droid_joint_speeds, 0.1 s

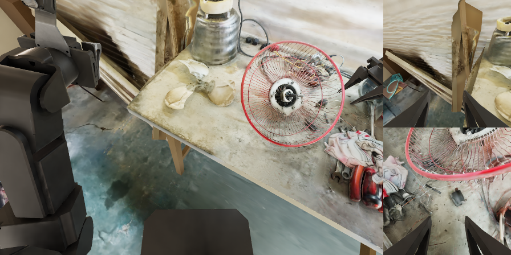R joints -81 54 108 -53 31 59 -80, 540 -432 51, -19 63 -75, 95 30 1, 45. L joints 11 -14 4 133 10 -7 -69, 532 237 218, 96 -4 -27, -10 -97 -22, 45. Torso joints 20. Base. Camera 216 26 432, 50 0 -87, -1 -100 0

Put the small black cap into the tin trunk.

[0.00, -0.05, 0.00, 0.02, -0.01, -0.04, 0.00, 0.56, 0.00, 0.00, 0.00, 0.00, 0.00, 0.00, 0.00, 0.55, 0.000, 0.000, 0.000, 0.00]
